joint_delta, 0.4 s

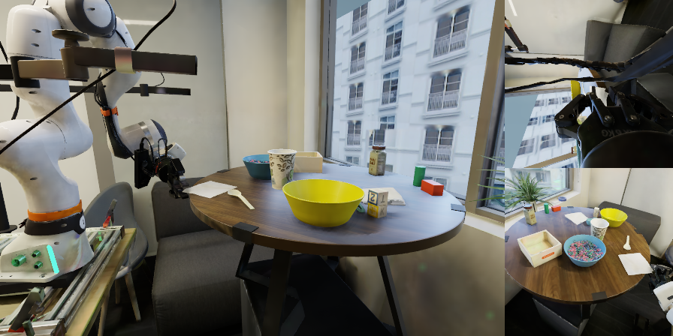R joints -19 5 70 -156 -64 91 71, 326 47 3, 42 -87 -26, -12 23 -96, 36. Camera 383 -758 243, 18 96 -22, 98 -19 -1

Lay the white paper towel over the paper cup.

R499506500504500492503497
